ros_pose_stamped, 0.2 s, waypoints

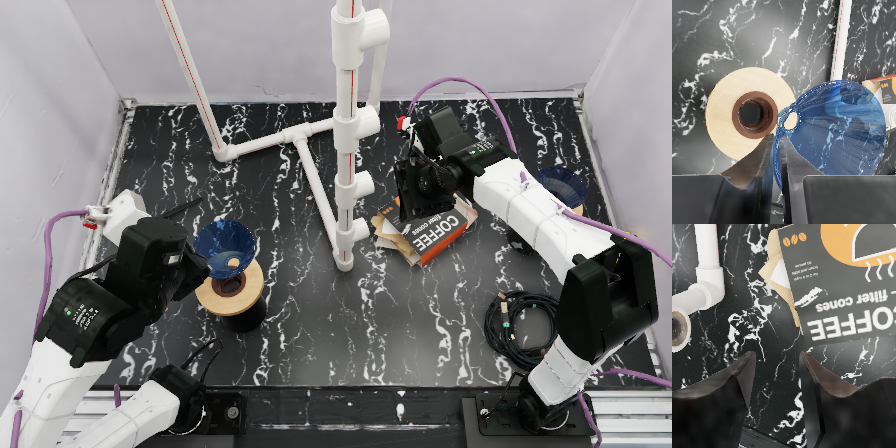R 329 -98 163, 36 32 -87, 37 -91 -19, 32. L 179 250 271, 77 4 -63, 41 -80 44, 5. Camera -171 20 976, 50 2 -86, 1 -100 -2
right_pose: {position: {x: 0.3295, y: -0.0976, z: 0.1631}, orientation: {x: -0.954, y: -0.162, z: -0.212, w: 0.134}}
right_gripper: {position: 0.0320}
left_pose: {position: {x: 0.1790, y: 0.2496, z: 0.2705}, orientation: {x: 0.854, y: 0.294, z: 0.412, w: 0.116}}
left_gripper: {position: 0.0048}

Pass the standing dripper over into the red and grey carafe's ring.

right_pose: {position: {x: 0.3704, y: -0.0887, z: 0.1515}, orientation: {x: -0.944, y: -0.217, z: -0.219, w: 0.122}}
right_gripper: {position: 0.0364}
left_pose: {position: {x: 0.1775, y: 0.2615, z: 0.2553}, orientation: {x: 0.856, y: 0.309, z: 0.404, w: 0.092}}
left_gripper: {position: 0.0000}
